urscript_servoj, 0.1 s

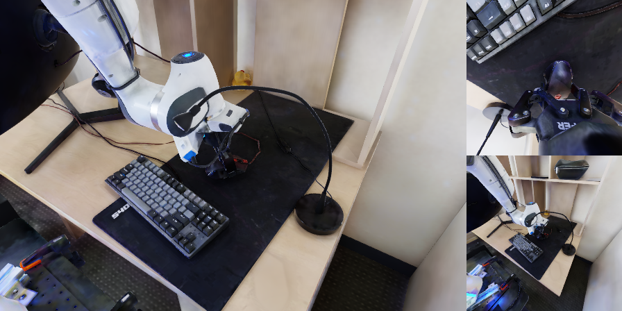R joints 3 30 -9 -126 -6 170 35, 601 -82 29, 21 -12 -97, 58 82 3, 68. Camera 88 -464 609, 62 44 -65, 58 -82 0
servoj([0.0445, 0.5312, -0.1658, -2.2003, -0.1036, 2.9628, 0.6098])
rq_move(56)

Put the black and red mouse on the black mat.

servoj([0.0964, 0.5775, -0.2218, -2.1715, -0.1162, 2.9688, 0.6647])
rq_move(172)
